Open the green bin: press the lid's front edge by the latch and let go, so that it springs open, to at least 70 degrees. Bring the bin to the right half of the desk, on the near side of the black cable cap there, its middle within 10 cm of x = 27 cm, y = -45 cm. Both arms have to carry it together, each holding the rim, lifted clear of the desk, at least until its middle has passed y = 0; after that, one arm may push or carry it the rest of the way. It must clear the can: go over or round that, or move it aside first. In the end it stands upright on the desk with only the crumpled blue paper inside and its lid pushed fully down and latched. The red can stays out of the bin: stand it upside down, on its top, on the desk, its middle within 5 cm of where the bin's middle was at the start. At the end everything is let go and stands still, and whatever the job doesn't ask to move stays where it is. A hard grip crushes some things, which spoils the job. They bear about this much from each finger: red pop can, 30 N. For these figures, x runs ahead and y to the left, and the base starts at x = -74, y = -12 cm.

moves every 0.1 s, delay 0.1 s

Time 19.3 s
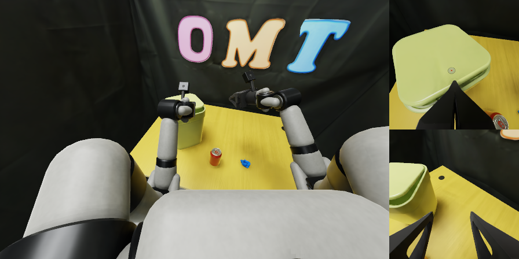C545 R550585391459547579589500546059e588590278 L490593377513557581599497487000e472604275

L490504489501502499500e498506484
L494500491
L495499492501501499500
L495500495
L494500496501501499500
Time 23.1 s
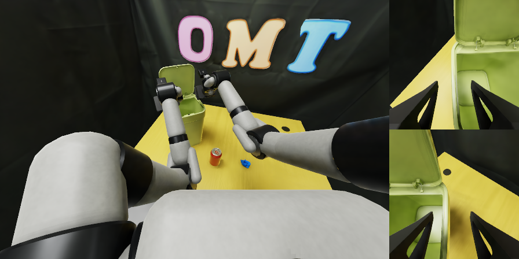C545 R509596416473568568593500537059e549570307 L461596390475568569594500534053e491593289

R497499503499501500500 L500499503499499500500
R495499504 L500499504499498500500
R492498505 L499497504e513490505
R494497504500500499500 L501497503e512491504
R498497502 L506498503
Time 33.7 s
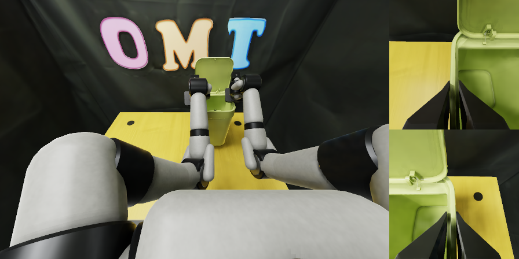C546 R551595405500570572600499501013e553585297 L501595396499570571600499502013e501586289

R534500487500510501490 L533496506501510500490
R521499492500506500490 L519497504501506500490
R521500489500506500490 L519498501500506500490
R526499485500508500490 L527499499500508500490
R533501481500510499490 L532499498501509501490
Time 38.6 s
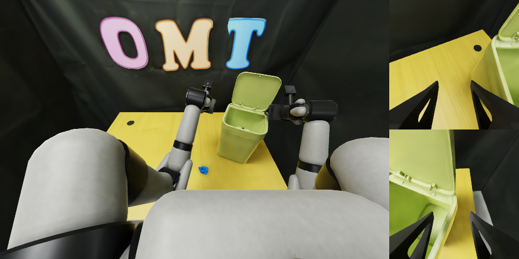C546 R596594373497562578600503502058e582599268 L515595388533563571591499459052e479595285

R506495502501492499500 L479500502
R504496501500492500507 L480498501502501499500
R504496501500488500507 L474496501503501498500
R510495501500487499500e532479488 L461499501503500498500
R506497501500492499500 L478504498e481501493
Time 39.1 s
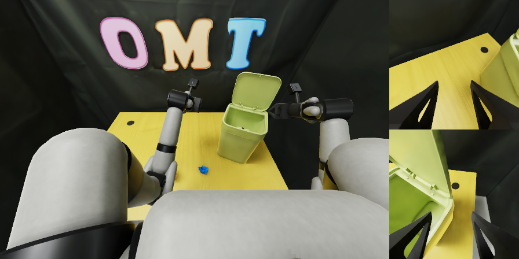C546 R599592374482561577598502521064e594593264 L500595389535558573591498458052e468596282

R504497500500492499500 L481504497501500498509e483501492
R501496501501488501500 L473501498502500497509
R505497500500487500500 L460503498501498497505
R504497500500492499500 L479504497
R495497499499492499505 L483503496501500498508
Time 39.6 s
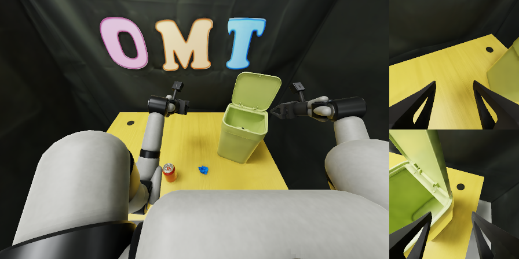C546 R601592375470561573593502537064e604586261 L485597388536556575591495459060e459598277

R487497498499489500505 L476502495502500496508
R485497497499488500500 L463506493501499496500
R488498498499492500500 L480506494
R482500497498493499500 L482504495500500497508
R471500495497490499500 L476502495501500495508
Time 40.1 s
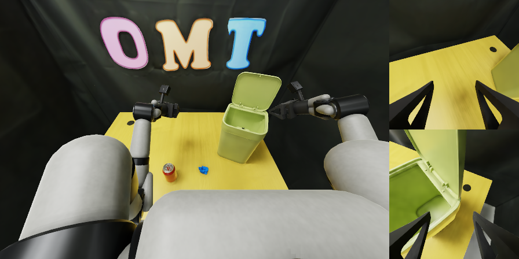C546 R597591374461563567587502549068e607582260 L472599386539552576591490460069e455600271

R464499493497488499500 L464506493501498496505
R477495496499493499500 L481506494
R476496496499493499500 L483505495499500497508
R467498494497492499500 L476503495500500495508
R459498492497490499500 L465506494500498496500
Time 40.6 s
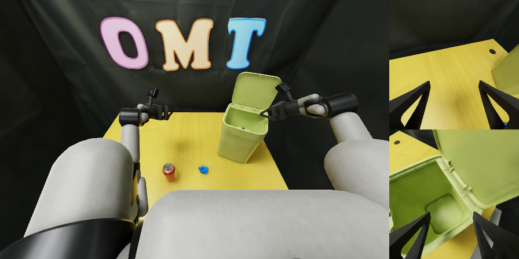C546 R584593371453566559580503560068e608580261 L460600384541548577591485461081e452601267

R473495496499493499500 L479508494499499497500
R475497495498493499500e505489506 L484506495500500497506e492498493
R469499493497492498500e505486509 L483503496501500497506e491498494
R464499493497491497500 L475506496500499498500
R475495496499494498500 L485505497
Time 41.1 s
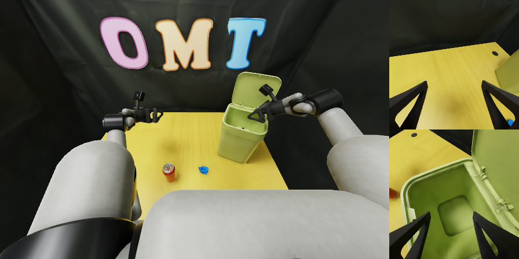C546 R567594368446569548570505571068e609577264 L447602381542545579591480463088e448601264

R476495496499494498500 L492503498499500498500
R470498495498492498500 L495501498
R462498493497490498500 L493501498
R477494497499494499500 L495501499500500499500
R477493498500494499500
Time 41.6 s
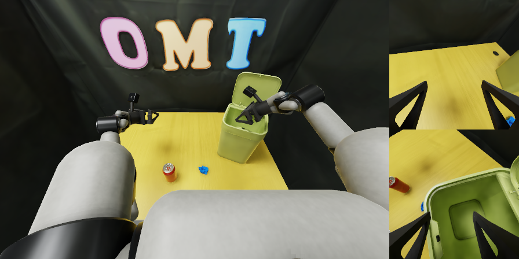C546 R552595364443573537560507579068e609573270 L442604380542544579591478463088e447601263

R469497496499493498500
R461498493497491499500e495485520
R475494498499494499500e498485514
R477493499500494499500
R470496497499493499500
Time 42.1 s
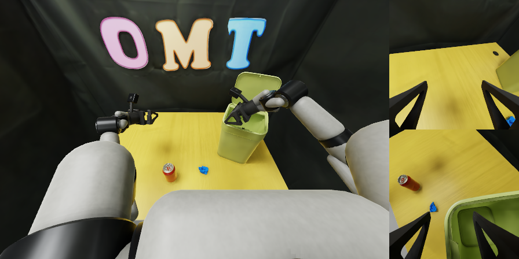C546 R538595361441576527551509586068e607569277 L442604380543544579590478463088e447601263

R461497494498491499500
R474494498499494499500
R475494498499494499500
R469499495497492499500e488487518
R460499491497490499500e484487521
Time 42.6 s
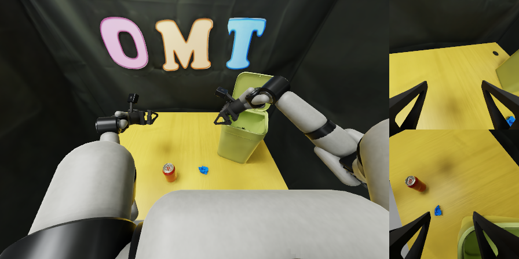C546 R524596359440578517541511591068e602566285 L442604380543544579590478463088e447601263

R474494497500494500500
R476498496500495499500
R474509492499494496500
R474508491499494497500
R482512491500497497506
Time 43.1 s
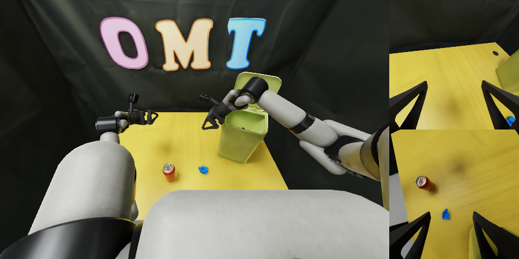C546 R510600354441580506530514594068e596564291 L442604380543544579590478463088e447601263

R489522490500499495505
R490522488498499495500
R496524488499501496505
R503527489501503495505
R504533485500503494500e501510492
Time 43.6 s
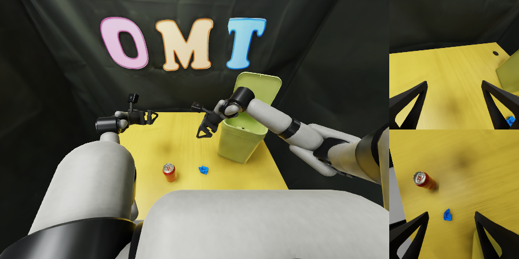C546 R506610350447585507531512594075e592567292 L442604380543544579590478463088e447601263

R501523487499501496500e501503496
R503520491500502497500
R507525492502503495500
R508534485500503494500
R505525486499502496500
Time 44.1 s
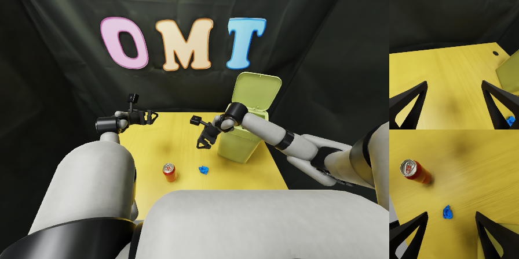C546 R507623345454588510536508593076e591572289 L442604380543544579590478463088e447601263

R506522490500503496508
R507527489501503494508
R506533484500503494505
R504526486499502496500
R504519492500502497500e499502497
